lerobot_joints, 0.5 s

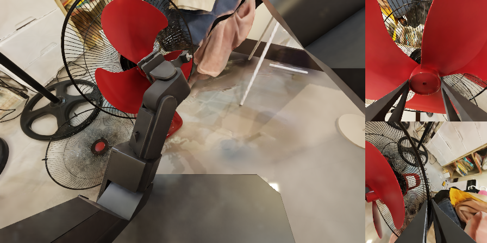R joints -90 -7 53 -32 -11 68 19, 736 143 615, 30 66 -69, 81 22 55, 9. L joints 19 6 -22 107 -57 -31 -78, 596 129 447, 78 52 -36, -14 -41 -90, 63. Torso joints 326. Base. Camera 219 23 756, 50 0 -87, 0 -100 0
{"right_j1.pos": -89.8, "right_j2.pos": -7.4, "right_j3.pos": 52.6, "right_j4.pos": -31.6, "right_j5.pos": -11.4, "right_j6.pos": 67.8, "right_j7.pos": 18.7, "right_grip.pos": 9, "left_j1.pos": 19.5, "left_j2.pos": 5.8, "left_j3.pos": -22.3, "left_j4.pos": 107.1, "left_j5.pos": -57.2, "left_j6.pos": -31.1, "left_j7.pos": -78.4, "left_grip.pos": 63, "t1.pos": 325.8, "forward.pos": 0.0, "left.pos": 0.0, "turn_left.pos": 0.0}

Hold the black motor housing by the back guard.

{"right_j1.pos": -89.8, "right_j2.pos": -7.4, "right_j3.pos": 52.6, "right_j4.pos": -31.6, "right_j5.pos": -11.3, "right_j6.pos": 67.8, "right_j7.pos": 18.7, "right_grip.pos": 0, "left_j1.pos": 19.7, "left_j2.pos": 6.0, "left_j3.pos": -20.6, "left_j4.pos": 106.2, "left_j5.pos": -57.9, "left_j6.pos": -31.4, "left_j7.pos": -77.1, "left_grip.pos": 23, "t1.pos": 325.8, "forward.pos": 0.0, "left.pos": 0.0, "turn_left.pos": 0.0}
